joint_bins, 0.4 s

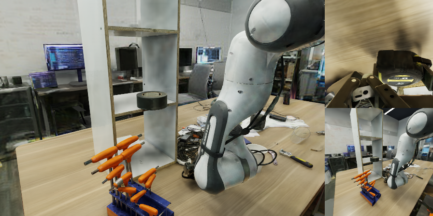R joints 5 39 -7 -137 13 210 7, 585 -83 44, 53 -18 -83, 33 94 0, 64. Camera 90 445 543, 78 -56 -29, -59 -81 0

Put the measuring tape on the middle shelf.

127 128 129 128 129 128 127 69
